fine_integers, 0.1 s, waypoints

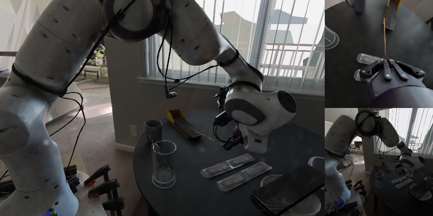R 644 -108 109, 15 57 -81, 98 4 21, 5. Camera 52 -504 562, 51 76 -39, 83 -56 1
64355,-10755,10866,-18290,-20464,-8006,469

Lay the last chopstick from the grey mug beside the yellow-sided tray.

64901,-11307,9355,-19023,-18621,-7283,16
